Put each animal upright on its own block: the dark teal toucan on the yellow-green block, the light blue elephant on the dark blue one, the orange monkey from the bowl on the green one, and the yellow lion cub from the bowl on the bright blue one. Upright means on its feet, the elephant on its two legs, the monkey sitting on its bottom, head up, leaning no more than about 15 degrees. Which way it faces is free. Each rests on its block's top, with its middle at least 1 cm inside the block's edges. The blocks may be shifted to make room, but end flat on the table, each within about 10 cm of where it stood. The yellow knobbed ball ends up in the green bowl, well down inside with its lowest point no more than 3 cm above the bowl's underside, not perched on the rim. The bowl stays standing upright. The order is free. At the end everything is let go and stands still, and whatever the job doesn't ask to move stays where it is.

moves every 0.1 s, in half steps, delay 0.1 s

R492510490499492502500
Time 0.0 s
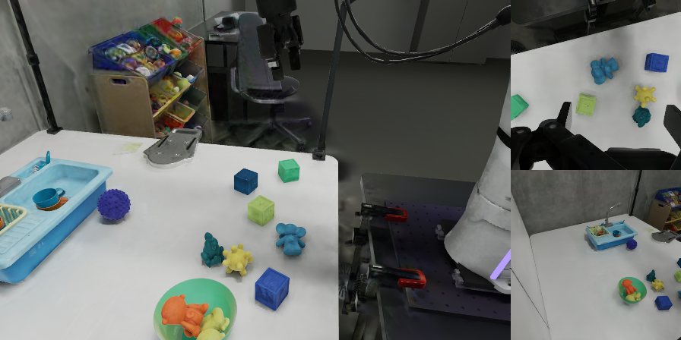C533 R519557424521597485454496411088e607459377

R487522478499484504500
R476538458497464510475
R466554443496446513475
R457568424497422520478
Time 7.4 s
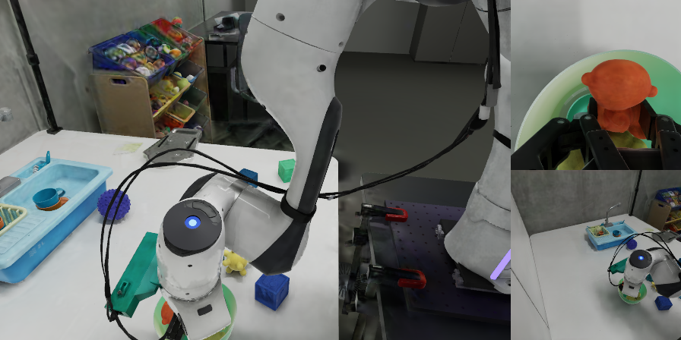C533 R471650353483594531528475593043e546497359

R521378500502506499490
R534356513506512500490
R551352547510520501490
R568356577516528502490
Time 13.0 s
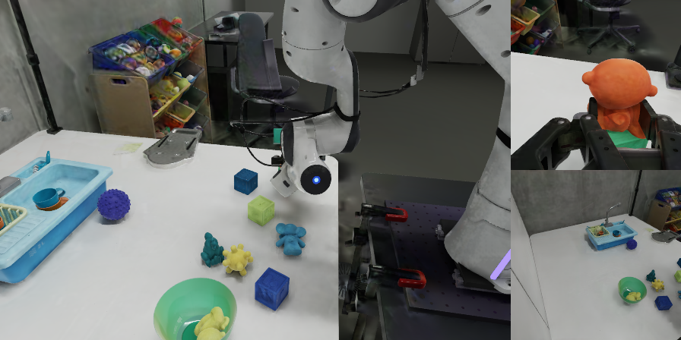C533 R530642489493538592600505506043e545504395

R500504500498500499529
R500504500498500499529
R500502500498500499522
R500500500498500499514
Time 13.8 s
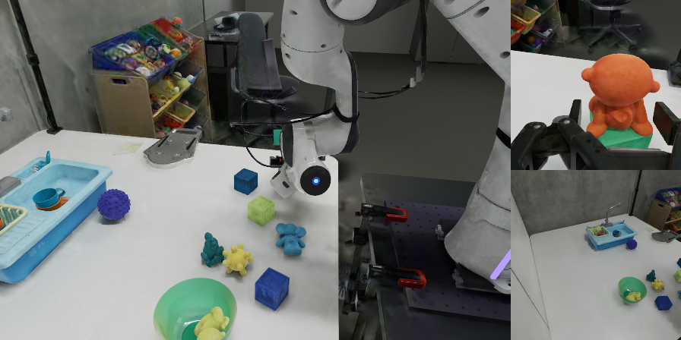C533 R529643489493538592600506505071e545505395

R504498499
R504498499
R504498499
R504498499
R504498499
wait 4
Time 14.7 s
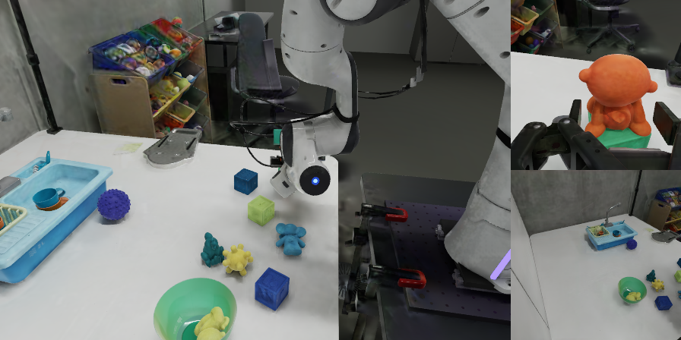C533 R530642489494538592600506505071e545504394

R501484490
R500472479499498498500
R493460450493498496500
R485450425488498492500
R473446389480496490493
R463444363475496487493
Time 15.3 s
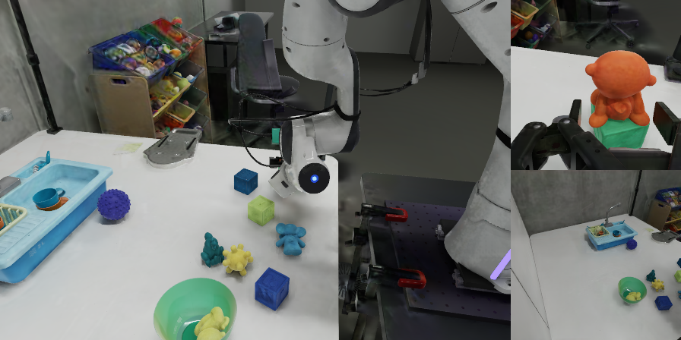C533 R527640482494543590600503505070e547499391

R455448338469494485494
R452452327467492485500
R449456322467492485500
R453460325469492485500
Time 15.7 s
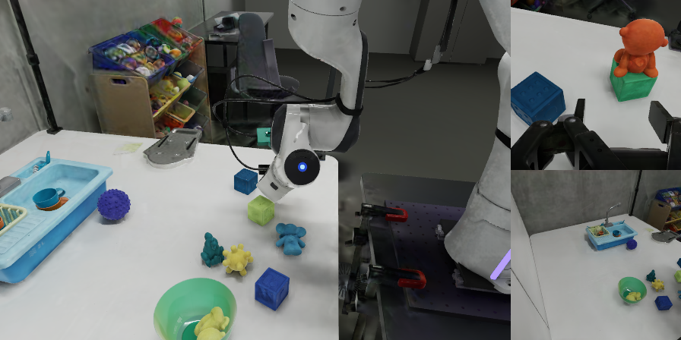C533 R519636457496558581600498506064e553488383

R452466327469492485500
R454470330469490485500
R453472331471490486500
R452474333471490486500
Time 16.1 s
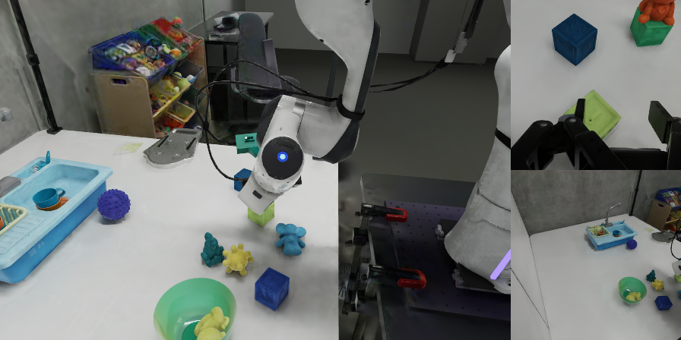C533 R508633427498573568599492511064e559480377

R454478336471490486500
R452480335471488486500
R449484339471488486500
R445488340470488488500
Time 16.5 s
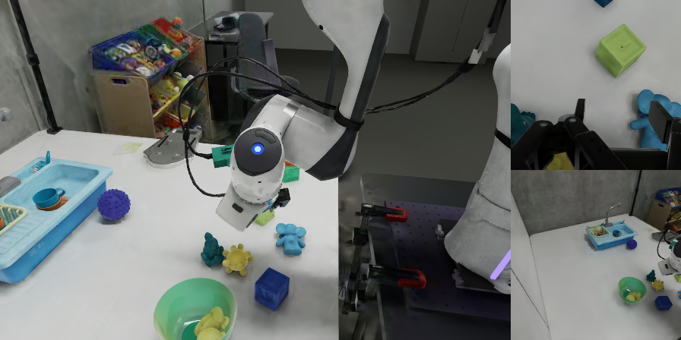C533 R500631400500584555598489516064e561478373

R442492341470488488500
R440496340470488488500
R440502340468488487500
R440510342469488485500
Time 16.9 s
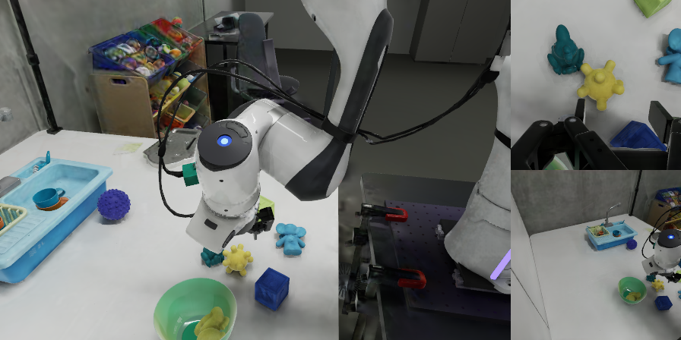C533 R491629374501592539597489523064e561479370

R442520347469488485500
R445528354469488485500
R453538375471488484500
R459542391473490484500
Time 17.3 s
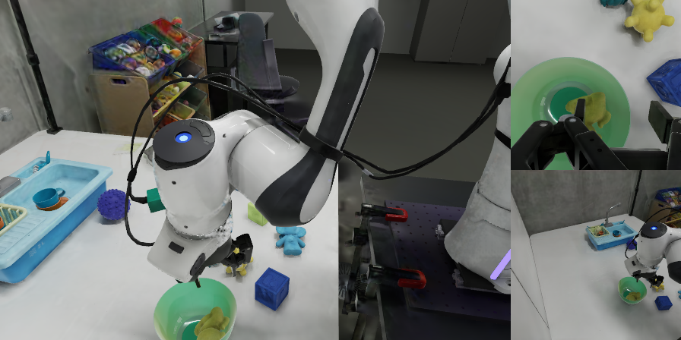C533 R483630353502597525595490530064e557482369

R473548426479492486500
R484552452485494488500
R494542476491496489500
R499528487494496492500
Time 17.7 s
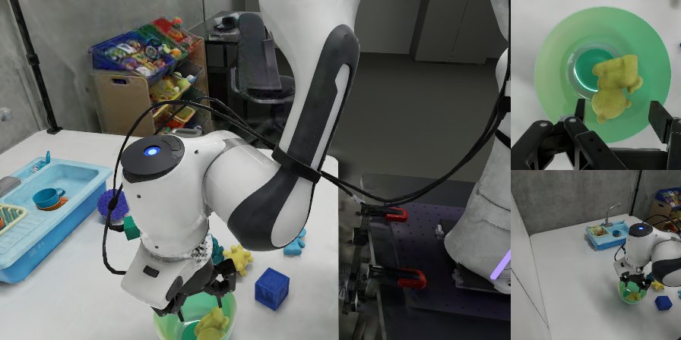C533 R479636344505599516594490534064e552487370

R502516492498496493500
R504508493497498495500
R506506493
R508506494
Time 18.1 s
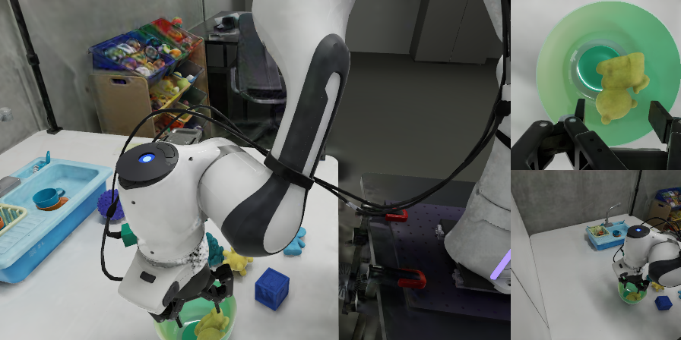C533 R479637343506599515593490534064e550489370

R507506498
R504506499
R504504501
hold
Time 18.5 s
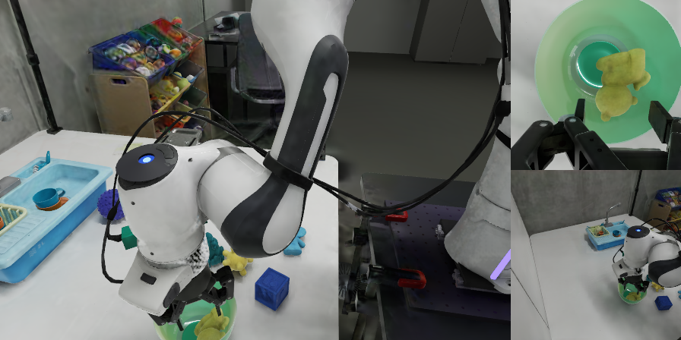C533 R479638343507599514593489535064e550490371

hold
hold
hold
hold
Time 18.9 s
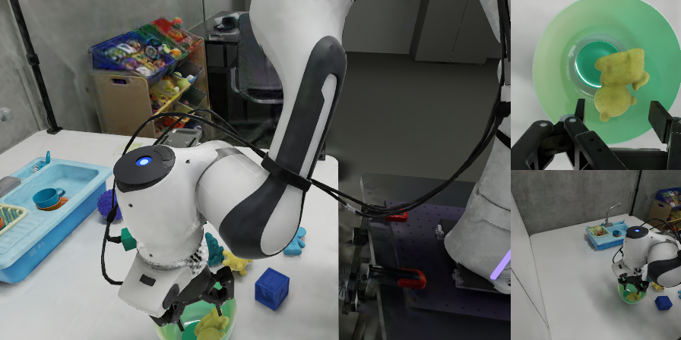C533 R479638343508599514593488535064e549491371

hold
R503514503502498501500
R505532505
R508552508502496501500
R505568512
R498570514501494502500
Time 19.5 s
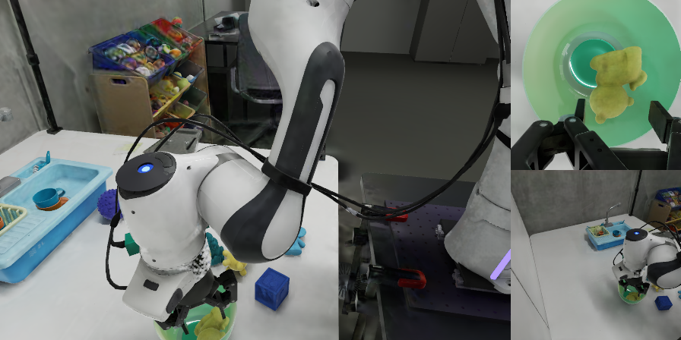C533 R482644343511598514592485535064e547493371

R491568512502494507500
R488556507502496507500
R486546505502496509500
R485530502502496509500
